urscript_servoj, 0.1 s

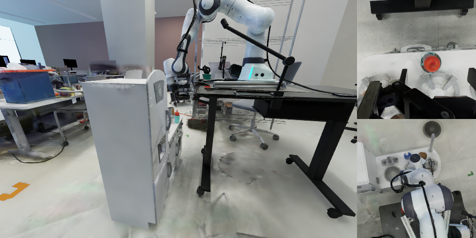R joints 1 59 0 -108 -2 154 3, 515 16 161, -21 0 -98, -1 100 0, 88. Camera 226 1101 442, 23 -91 -34, -97 -25 1
servoj([0.0164, 1.0229, 0.0053, -1.8789, -0.0378, 2.6853, 0.0510])
rq_move(0)

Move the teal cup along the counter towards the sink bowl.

servoj([0.0206, 1.0591, 0.0049, -1.8483, -0.0305, 2.6991, 0.0657])
